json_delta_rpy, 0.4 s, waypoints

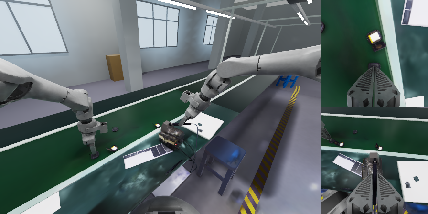R 459 -101 182, 30 32 -90, 74 -68 0, 14. L 378 441 24, -5 10 -99, -89 -46 0, 0. Base. Camera -116 30 634, 87 0 -50, 0 -100 0

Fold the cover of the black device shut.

{"right": {"position": {"x": 0.1, "y": -0.2, "z": 0.0}, "grip": 0.07}, "left": {"position": {"x": -1.8, "y": -0.1, "z": -2.9}, "rotation": {"roll": 0.0, "pitch": 0.3, "yaw": 0.2}}, "base": {"forward": 0.0, "left": 0.0, "turn_left": -0.1}}
